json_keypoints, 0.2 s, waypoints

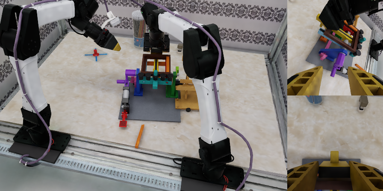R 440 -31 157, 52 8 -85, 16 -99 0, 49. L 348 112 207, 8 -78 -62, -77 -44 46, 41. Camera -433 -181 755, 69 17 -70, 23 -97 -1
{"right": {"points": [378.3, -40.9, 259.0, 434.9, 3.0, 156.7, 446.0, -65.6, 157.0]}, "left": {"points": [338.6, 205.2, 281.6, 324.4, 98.5, 220.6, 371.4, 125.3, 193.0]}}

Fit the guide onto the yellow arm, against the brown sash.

{"right": {"points": [367.2, -41.9, 258.4, 426.5, -18.9, 155.7, 431.0, -46.4, 155.9]}, "left": {"points": [338.5, 205.0, 281.8, 324.6, 98.2, 220.8, 371.4, 124.9, 193.4]}}
